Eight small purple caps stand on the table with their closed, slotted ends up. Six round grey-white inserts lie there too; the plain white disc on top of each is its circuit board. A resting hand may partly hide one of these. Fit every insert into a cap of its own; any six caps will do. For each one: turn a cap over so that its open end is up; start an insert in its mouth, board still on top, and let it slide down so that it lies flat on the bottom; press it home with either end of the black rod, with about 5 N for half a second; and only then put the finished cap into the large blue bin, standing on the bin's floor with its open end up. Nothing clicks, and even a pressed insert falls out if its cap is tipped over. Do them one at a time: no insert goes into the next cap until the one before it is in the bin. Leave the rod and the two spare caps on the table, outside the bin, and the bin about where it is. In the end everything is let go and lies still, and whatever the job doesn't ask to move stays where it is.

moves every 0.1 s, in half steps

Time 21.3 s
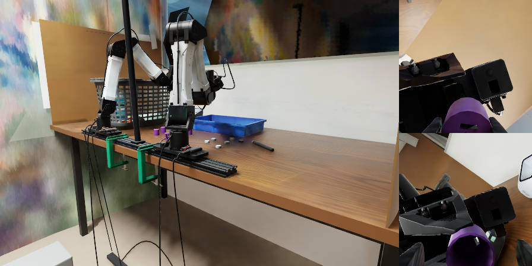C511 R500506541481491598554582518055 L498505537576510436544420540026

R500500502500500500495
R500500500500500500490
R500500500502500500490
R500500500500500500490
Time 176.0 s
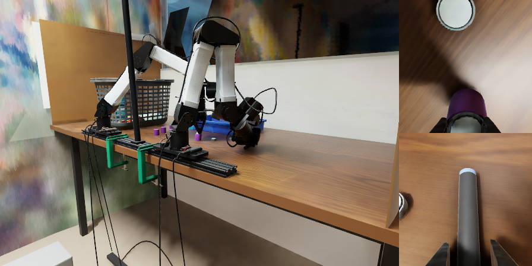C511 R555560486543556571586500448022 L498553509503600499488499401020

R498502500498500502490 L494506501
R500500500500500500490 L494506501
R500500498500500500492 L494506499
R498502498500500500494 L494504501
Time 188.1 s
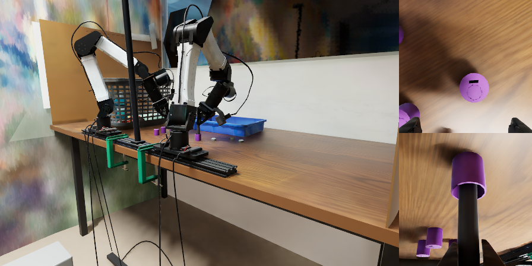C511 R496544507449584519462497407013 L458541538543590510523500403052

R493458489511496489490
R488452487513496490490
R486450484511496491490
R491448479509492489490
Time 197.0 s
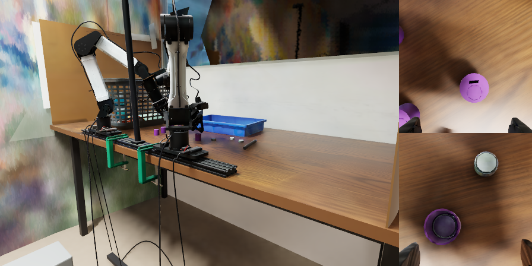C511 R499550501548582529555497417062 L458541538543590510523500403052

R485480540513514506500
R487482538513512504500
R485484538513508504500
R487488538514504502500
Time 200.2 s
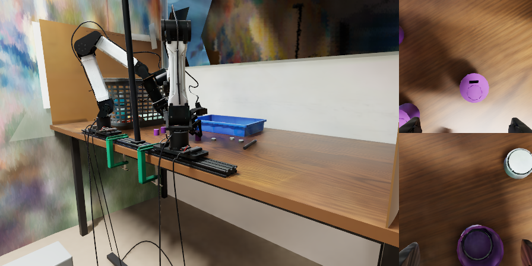C511 R498557508549583527550498414062 L458541538543590510523500403052

R507510493
R507510491
R507510491494502503500
R507510491494502503500
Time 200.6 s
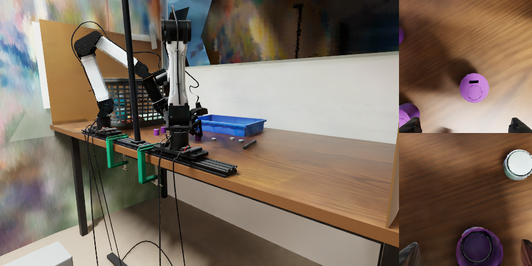C511 R498557508550583527550498413062 L458541538543590510523500403052

R503510492
R499508494
R499506494498500502495
R500504496498500502495
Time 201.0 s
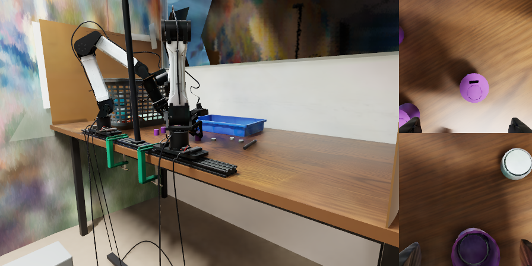C511 R499558507549583526550498413059 L458541538543590510523500403052

R500504496498500500490
R500504496498500500490
R500502496500500500490
R500502496500500500490
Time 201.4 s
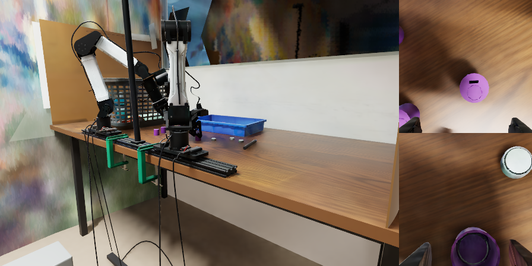C511 R499558507549584525550497413045 L458541538543590510523500403052

R500502496500500500490
R500502496500500500490
R500502496500500500490
R500502496500500500490
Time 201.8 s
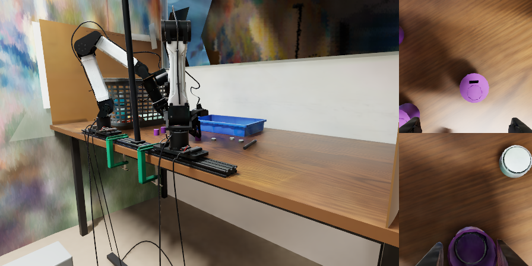C511 R499558507549584525550497413030 L458541538543590510523500403052

R500500500500500500490
R500498502500500500490
R500498502500500500490
R500498502500500500495
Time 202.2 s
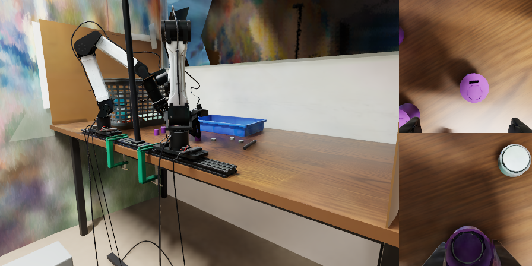C511 R499559507549584525550497413026 L458541538543590510523500403052

R500470512506500501495 L510502513
R497442525512500500495 L517502526
R496434531514500502505 L521502526
R501416540516500502500 L530504527
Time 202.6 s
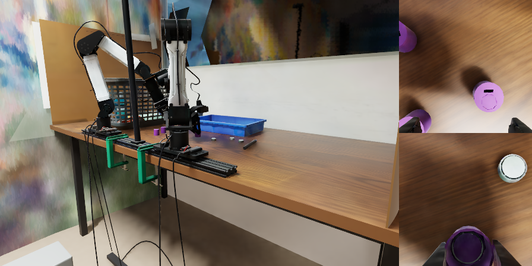C511 R498553508548583527550499413026 L460542542543590512525501403052

R504408532510500501500 L535508526
R507414527510500501500 L533508522
R519414540510498501500 L517508494498506500500
R532418542506498499500 L504508469498508498500
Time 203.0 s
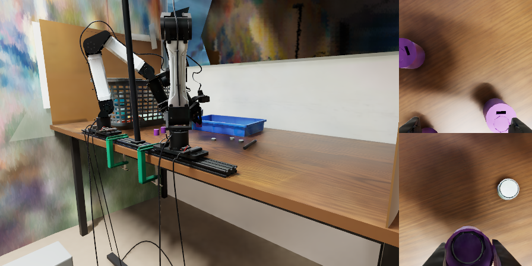C511 R501542511548583527549500413026 L463543545543590512525501403052

R527434537 L500506468498506498500
R532442542504494500500 L491512463496506500500
R539450541500494500500 L483520462
R551452552500492500500 L481526462
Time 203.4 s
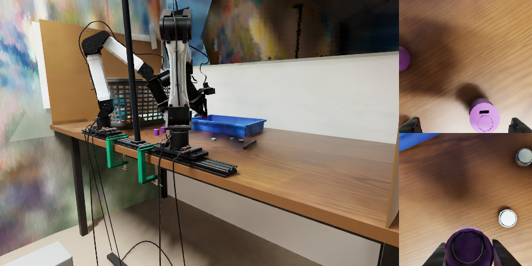C511 R507534516548583528549501413026 L464543541544589510522501402052

R553464556496490500500 L482528466496502502500
R555476556494488499500 L483528474
R555480556494488499500 L483528478498502502500
R558484557496488500500 L484528482
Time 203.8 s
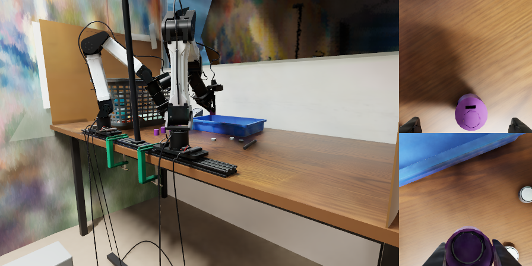C511 R516532523548584527551498414026 L463545539545589509521500402052

R560486561496488500500 L484528484
R561486567498486500500 L484530486
R559486571502486500500 L486530488
R559486571502486500500 L484528488499502506500
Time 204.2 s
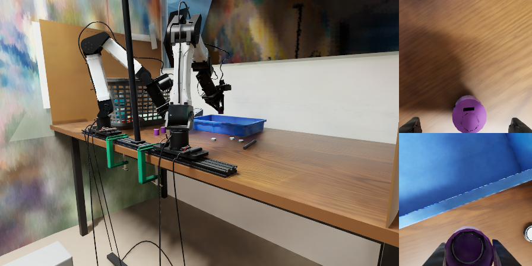C511 R527531532547585526554496416026 L463547538547588510521500402052

R559486571502486500500 L484528488499502508500
R560490573502486500500 L482526488499502508500
R561494571502486500500 L482526488499502508500
R561498569502486500500 L482526488499502508500
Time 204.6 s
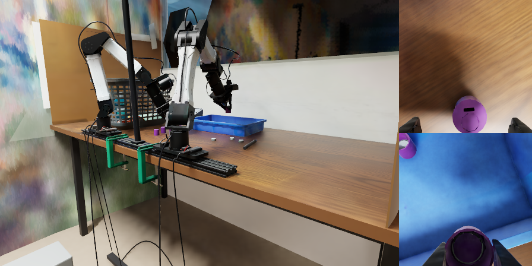C511 R538531543545584529558496419026 L463547538546588510521500402052

R561500567502486502500 L484526488499502508500
R559506567502486502500 L487522490499502506500
R559510565502486502500 L491514495
R556520562500486502500 L496506497
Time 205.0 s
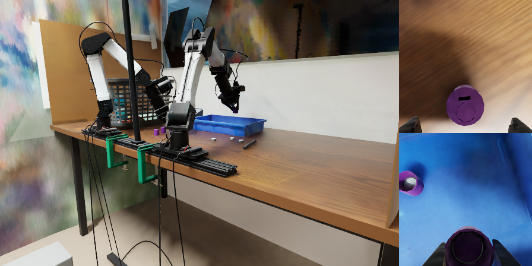C511 R548533553544584532562498421026 L461550537544589509519500402052

R554526560500488502500
R549536556500488502500
R547544555500488500500
R540550545500488500500
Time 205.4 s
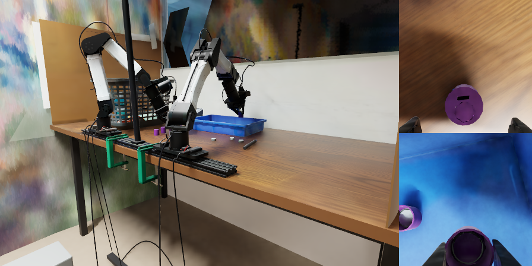C511 R556539560542584533565497424026 L461550537544589509519500402052

R535552540500490500500
R526546531502490502500
R520538528504492501500
R515530522504492500500
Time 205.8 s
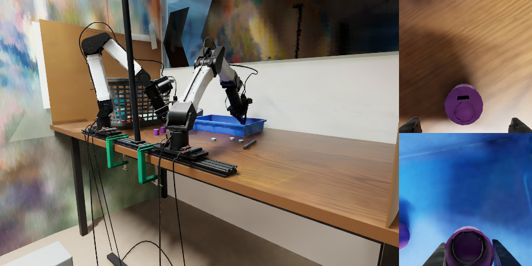C511 R559549564540585533568496426026 L461550537544590509520500402052

R513526521506494499500
R508524517504494500500
R505528509
R502534504
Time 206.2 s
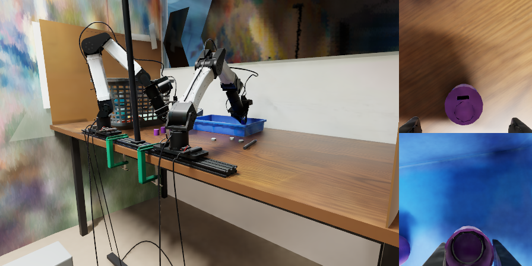C511 R561551566541584536569497428026 L461550537544590509520500402052

R502536500
R502538498
R500540496
R500542496497498504500
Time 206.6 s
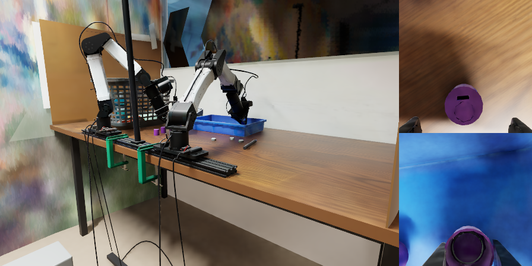C511 R561554567542583537569497428026 L461550537544590509520500402052

R499542494497498504500
R499536494
R499530494
R500526496
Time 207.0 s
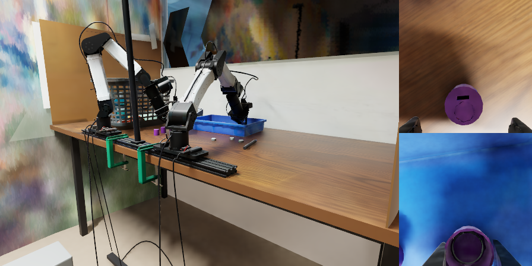C511 R561555567541583536570497428026 L461550537544590509520500402052

R500524496
R500524496
R500524496
R500522496
R500514498
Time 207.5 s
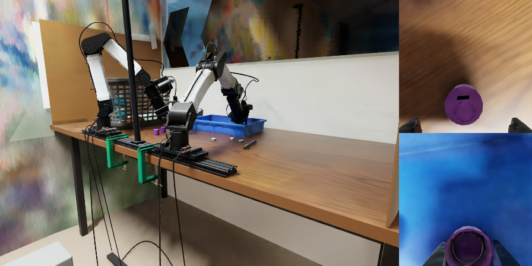C511 R561558566540584536570497429026 L461550537544590509520500402052

R500506500
hold
hold
R500502500500500500529 L506510503
R500502500500500500529 L511518505
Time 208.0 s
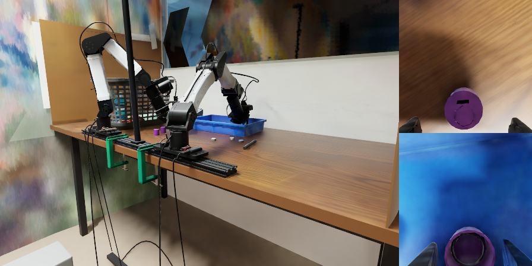C511 R561559566540584536570497429046 L462550537545589509520500402052

R500500500500500500515 L509526505499500504500
R500496500 L504526503499500506500
R505466509504500498500 L502520504
R510438519507500495500 L504512503498500502500
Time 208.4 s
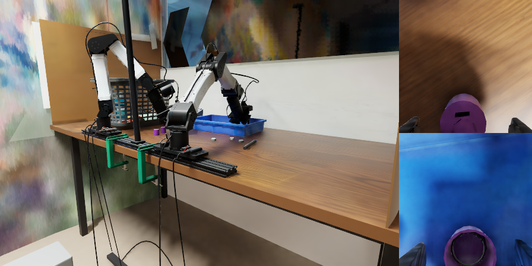C511 R561559566539585535570497429054 L463555537542590508519500402052

R510436519507500495500 L502506504
R515416524511500495500 L502508504498500502500
R510408519507500495500 L504508503
R506392515508500497500 L504510503498500502500
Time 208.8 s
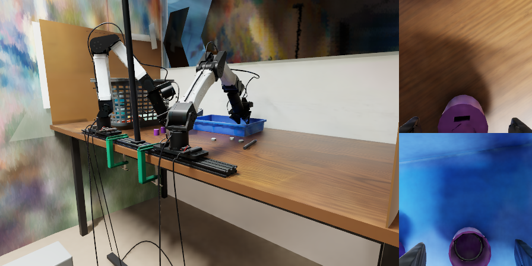C511 R562553567539585535570497429054 L463557537541591508519500402052

R502380514509500495500 L502512504
R486382500514498496500 L502506504
R474380489518498498500 L504502503
R461380477520496500500 L502500504
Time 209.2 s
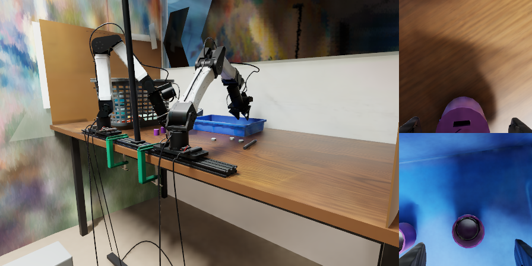C511 R559545564537586535571498429054 L463558537540591508519500402052

R457386477522496499500
R452404474525496503500 L502500504500500500495
R448420472525496507500 L502500504500500500495
R439424463530494510500 L502500502500500500490
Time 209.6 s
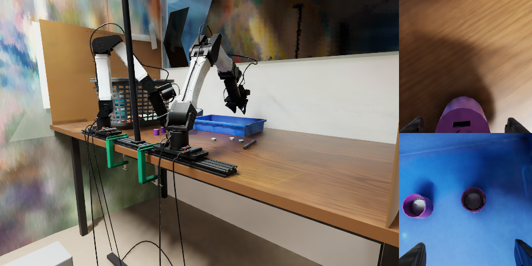C511 R554538559535584542572504431054 L463558537540592508519500402048

R431420460534492514500 L502496502500500500490
R444424471530492512500 L504496501500500498490
R448422472534492514500 L515468504501500494490
R446426469538492515500 L525440505502500488490
